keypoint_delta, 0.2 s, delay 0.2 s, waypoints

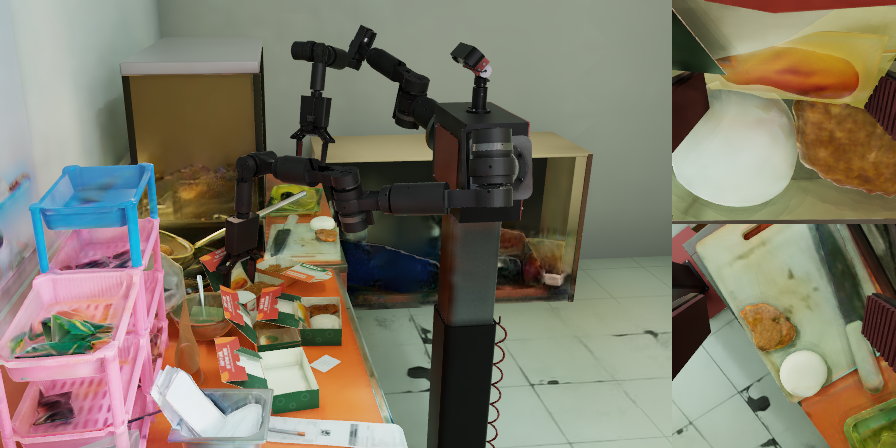R -84 570 2134, -9 98 -19, -88 0 47, 83. L -273 816 1710, -10 99 5, 60 2 80, 86. Camera 859, 0 34 94, 100 0 0

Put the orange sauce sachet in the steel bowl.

R500500500504500497496500502 L500500500498499497504501504
